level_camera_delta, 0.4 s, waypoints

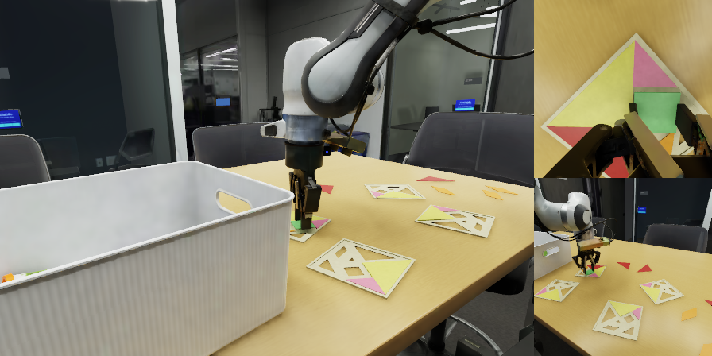R 71 254 615, -1 100 -1, 19 -1 -98, 41. Camera 273, 0 26 97, 100 2 0

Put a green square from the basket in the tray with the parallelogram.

R502499500501501500459
